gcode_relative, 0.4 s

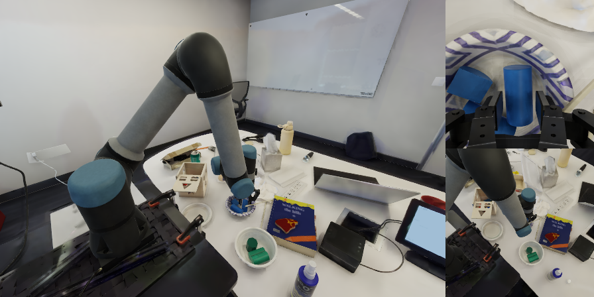R 498 -89 43, 0 0 -100, 52 -85 0, 33. Camera -24 -466 663, 63 63 -45, 70 -71 -2

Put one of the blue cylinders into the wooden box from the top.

G91 G1 X0.7 Y-0.1 Z-2.7 A0.1 B-0.2 C0.1 S0.0
